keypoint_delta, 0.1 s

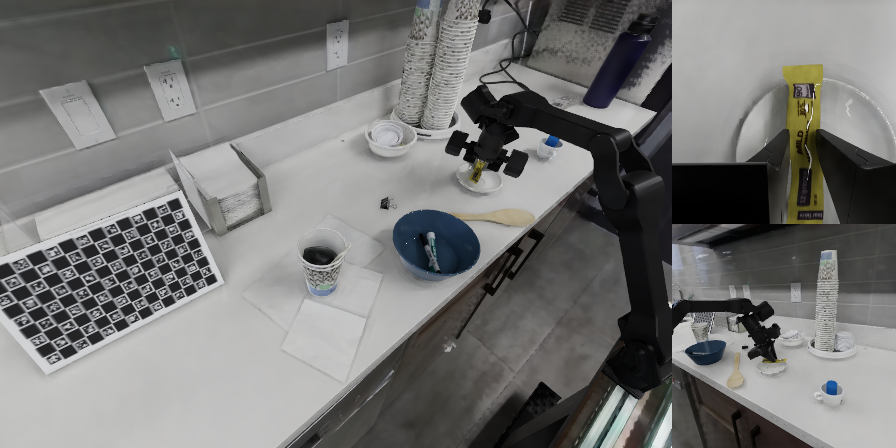R 395 530 722, 20 88 44, 86 5 -50, 15. Camera 575, 1 73 69, 100 -2 0

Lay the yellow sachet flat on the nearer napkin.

R493467465489493511481495522
